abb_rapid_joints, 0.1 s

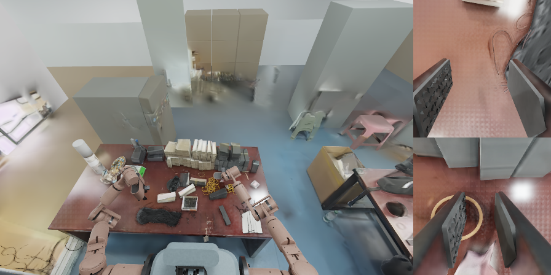R joints -32 97 57 -40 8 64 29, 713 -144 22, 56 0 -83, 0 -100 1, 24. L joints -138 -62 131 -97 -55 113 30, 484 419 105, 2 -5 -100, -97 -26 0, 47. Camera -55 -57 1249, 70 3 -71, 3 -100 -2
T_ROB_R: MoveAbsJ [-32.1,96.9,57.2,-40.5,7.9,64.4,29.0], vmax, fine, tool0;
T_ROB_R: g_MoveTo 23.5;
T_ROB_L: MoveAbsJ [-137.8,-62.0,130.9,-97.3,-54.6,112.7,30.0], vmax, fine, tool0;
T_ROB_L: g_MoveTo 47.5;

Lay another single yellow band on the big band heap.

T_ROB_R: MoveAbsJ [-32.1,97.0,57.2,-40.0,7.9,64.1,28.7], vmax, fine, tool0;
T_ROB_R: g_MoveTo 23.9;
T_ROB_L: g_MoveTo 47.7;
